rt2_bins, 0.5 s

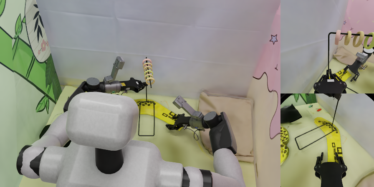R 509 -157 22, 36 66 -66, 88 -47 0, 53. L 616 -9 155, 47 -84 -26, -84 -52 14, 4. Camera -360 -133 1241, 64 10 -76, 15 -99 0

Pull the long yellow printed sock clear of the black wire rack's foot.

0 128 128 127 128 128 128 255 128 128 128 128 128 128 255
